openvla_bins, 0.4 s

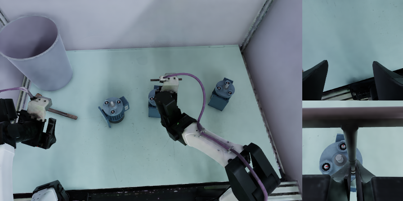R 55 -25 890, -4 -64 77, 100 -3 2, 7. L -380 127 775, 13 0 99, 96 26 -12, 70. Camera 926, 2 -47 -88

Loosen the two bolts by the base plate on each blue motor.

129 133 125 132 108 78 0 128 128 128 128 128 128 199
